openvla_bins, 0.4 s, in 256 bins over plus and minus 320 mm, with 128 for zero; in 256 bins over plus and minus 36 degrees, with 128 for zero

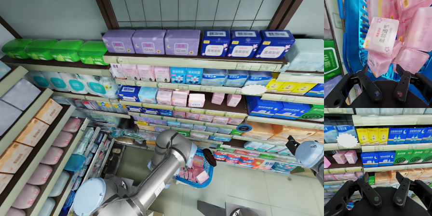R 625 140 577, 30 -51 81, 95 19 -24, 87. L 143 492 1217, 17 17 97, -17 98 -14, 88. Camera 764, -10 -55 -83

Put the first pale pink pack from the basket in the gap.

128 128 128 128 128 128 254 129 130 135 135 137 131 255
